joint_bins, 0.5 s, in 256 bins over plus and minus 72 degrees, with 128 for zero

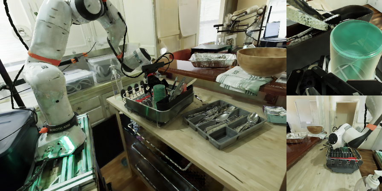R joints 25 30 -2 -113 -49 99 -29, 505 5 135, -10 -87 -49, -99 14 -4, 85. Camera 178 -643 496, 30 85 -43, 92 -38 -11

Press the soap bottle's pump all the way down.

132 120 135 142 148 110 126 255
